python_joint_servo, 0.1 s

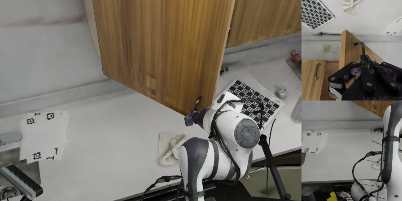R joints -18 -76 -14 -140 4 110 -23, 241 -145 587, 74 -5 -67, 6 100 -1, 9. Camera -370 269 1514, 59 -25 -77, -38 -92 0
arm.servo_j([-0.309, -1.326, -0.241, -2.438, 0.063, 1.917, -0.396])
arm.gripper.move(0.009)

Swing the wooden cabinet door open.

arm.servo_j([-0.309, -1.339, -0.233, -2.444, 0.072, 1.907, -0.395])
arm.gripper.move(0.020)
